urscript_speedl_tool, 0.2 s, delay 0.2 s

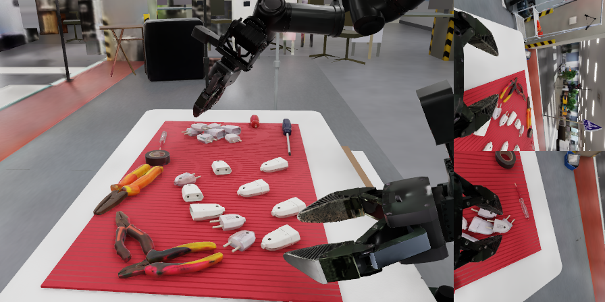R -75 323 1131, -50 84 19, 37 1 93, 49. L 66 269 414, -88 37 30, 32 0 95, 86. Camera 395, 0 36 93, 100 0 0

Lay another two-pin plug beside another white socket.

speedl(in_tool([-0.041, 0.000, 0.060, 0.00, 0.00, 0.00]), a=5) # right
rq_move(119) # right
speedl(in_tool([0.000, 0.000, 0.000, 0.00, 0.00, 0.00]), a=5) # left
rq_move(23) # left
